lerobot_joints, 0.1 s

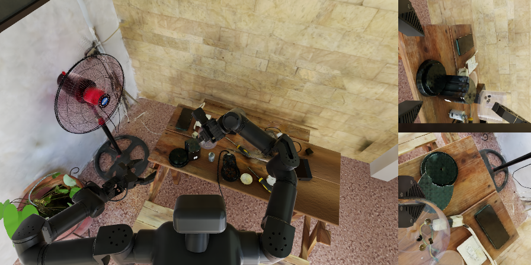R joints -90 -27 75 -79 -123 71 -41, 549 -18 205, 32 27 -91, 64 -77 -1, 6. L joints -80 98 -115 -124 64 -8 -6, 423 247 140, 70 -58 -42, -64 -77 0, 99. Camera -98 0 1244, 55 -1 -83, 0 -100 1
{"right_j1.pos": -89.7, "right_j2.pos": -27.3, "right_j3.pos": 74.8, "right_j4.pos": -78.5, "right_j5.pos": -122.8, "right_j6.pos": 70.7, "right_j7.pos": -41.0, "right_grip.pos": 6, "left_j1.pos": -80.0, "left_j2.pos": 98.1, "left_j3.pos": -114.6, "left_j4.pos": -124.3, "left_j5.pos": 63.9, "left_j6.pos": -8.5, "left_j7.pos": -6.0, "left_grip.pos": 91}

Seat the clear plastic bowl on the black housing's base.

{"right_j1.pos": -90.6, "right_j2.pos": -24.8, "right_j3.pos": 75.2, "right_j4.pos": -77.8, "right_j5.pos": -123.8, "right_j6.pos": 70.4, "right_j7.pos": -42.2, "right_grip.pos": 0, "left_j1.pos": -80.0, "left_j2.pos": 98.1, "left_j3.pos": -114.6, "left_j4.pos": -124.3, "left_j5.pos": 63.9, "left_j6.pos": -8.5, "left_j7.pos": -6.0, "left_grip.pos": 91}
